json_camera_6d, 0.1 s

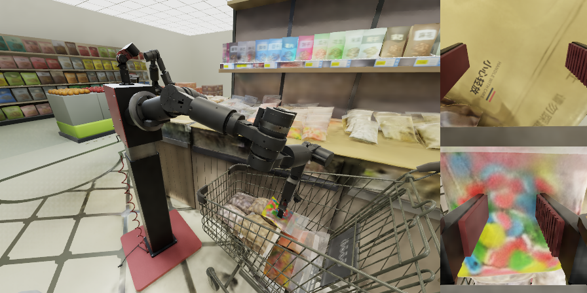R 300 324 816, -8 88 46, -62 32 -72, 44. L -397 -417 1467, 24 81 53, -4 55 -83, 86. Camera 360, 0 -91 -40
{"right": {"position": [0.300, 0.324, 0.816], "rotation": [0.781, 0.344, -0.520, -0.619, 0.317, -0.719], "gripper": 0.044}, "left": {"position": [-0.397, -0.417, 1.467], "rotation": [0.969, -0.182, -0.164, -0.037, 0.552, -0.833], "gripper": 0.086}}

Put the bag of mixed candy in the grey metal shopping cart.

{"right": {"position": [0.300, 0.337, 0.822], "rotation": [0.781, 0.344, -0.521, -0.618, 0.312, -0.721], "gripper": 0.000}, "left": {"position": [-0.397, -0.417, 1.467], "rotation": [0.970, -0.182, -0.164, -0.037, 0.552, -0.833], "gripper": 0.086}}
